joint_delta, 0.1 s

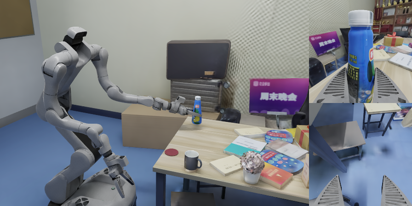R joints -67 -1 1 -102 -1 -55 0, 437 -249 -106, 50 -3 -87, -1 -100 2, 119. L joints 41 -1 -18 -75 0 11 12, 703 498 132, 83 47 -30, 49 -87 -1, 79. Base. Camera 1028 -1461 930, -31 89 -34, 94 33 0

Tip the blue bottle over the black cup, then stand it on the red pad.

R500500500500500500500499 L499466547491534509539460 B500500500
